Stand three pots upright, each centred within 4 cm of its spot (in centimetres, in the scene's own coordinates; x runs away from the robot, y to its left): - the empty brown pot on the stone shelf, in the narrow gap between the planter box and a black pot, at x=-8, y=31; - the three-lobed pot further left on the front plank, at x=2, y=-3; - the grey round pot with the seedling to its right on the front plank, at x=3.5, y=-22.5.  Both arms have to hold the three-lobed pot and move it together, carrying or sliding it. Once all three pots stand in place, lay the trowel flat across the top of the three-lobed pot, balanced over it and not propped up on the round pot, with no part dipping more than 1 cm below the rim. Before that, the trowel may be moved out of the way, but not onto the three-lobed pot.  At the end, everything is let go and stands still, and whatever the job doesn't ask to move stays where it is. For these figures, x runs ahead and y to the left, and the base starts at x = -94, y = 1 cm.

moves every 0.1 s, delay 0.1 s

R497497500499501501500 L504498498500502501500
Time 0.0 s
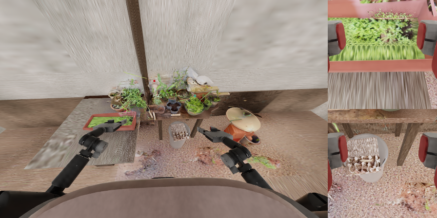C548 R600694363497568573600502502104e608629227 L393688382496565576600504502104e395626243 E500547

R497492501499501501500 L510494497499503501500
R491485502498502504500e514499511 L520489492498507503500
R487480501497503506500e516499517 L530485488498511505500
R481471502496504507500 L540480484497515507500
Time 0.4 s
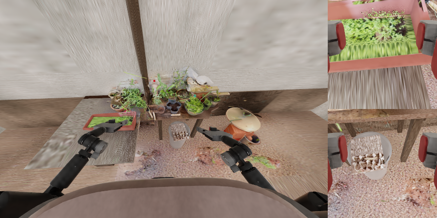C548 R596691362496571571600508499106e609629231 L399685379499566575599509493106e393626243 E500547

R477466501494506509500 L546478481495517508500
R471460502494506511500 L549475481495519509500
R470459502493507511500e482494544 L550473481496519509500
R470458502493507512500e478490547 L551473480496519509500
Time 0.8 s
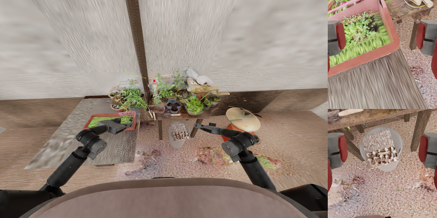C548 R586678360491577563597520489106e604628243 L417677371508573568592521467106e390624248 E500547

R471457502494507511500 L551474480496519509500
R470458502494507511500 L551474480496519509500
R469459502493507512500 L551473480496519509500
R471459501493507512500 L552473480496520509500
